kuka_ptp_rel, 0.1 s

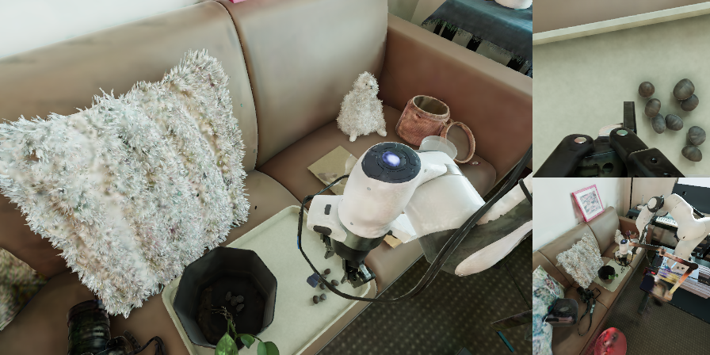R joints -34 74 29 -108 -88 153 -18, 481 52 68, -1 0 -100, -98 18 1, 58. Camera 381 338 697, 49 -39 -78, -60 -80 2

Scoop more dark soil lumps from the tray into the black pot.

PTP_REL {A1 0.20, A2 0.93, A3 -0.24, A4 0.90, A5 -0.41, A6 -0.02, A7 0.23}
